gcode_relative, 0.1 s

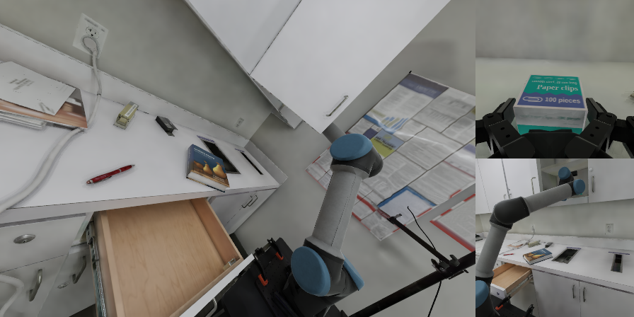R 837 -205 590, 96 7 -29, 7 -100 0, 85. Camera 238 690 356, 46 -84 -29, -59 -54 60

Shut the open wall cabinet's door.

G91 G1 X0.0 Y0.0 Z0.0 A0.0 B0.0 C0.0 S85.0
